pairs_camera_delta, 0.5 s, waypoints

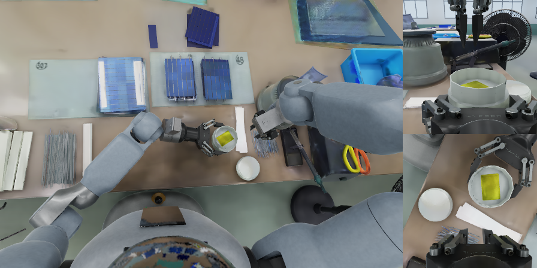R 176 -3 868, -17 24 96, -47 -87 13, 23. L 97 23 933, 92 15 37, -6 97 -25, 90. Camera 934, 17 -24 -96

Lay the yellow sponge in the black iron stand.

R: position x=-65 y=-6 z=-5 rotation rx=+1.0 ry=-2.1 rz=-6.5 grip=+20 | L: rotation rx=+0.0 ry=+0.1 rz=+0.0 grip=-13
